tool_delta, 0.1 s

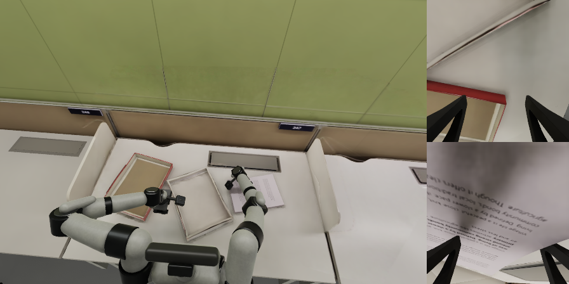R 230 1214 651, 44 90 0, -43 20 88, 89. L -217 1058 430, 1 100 0, -8 1 -100, 66. Camera 1244, 2 78 63, 100 -2 0

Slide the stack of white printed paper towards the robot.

R507472502498502494500 L499502502500500500501
